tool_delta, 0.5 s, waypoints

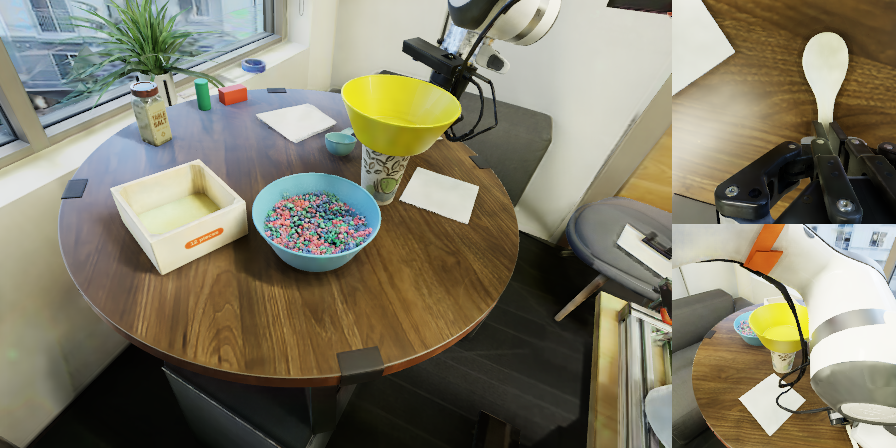R 219 377 714, -23 97 -13, -51 -1 86, 9. Camera 391, 6 67 74, 100 -9 0

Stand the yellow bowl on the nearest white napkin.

R500500490501500501524
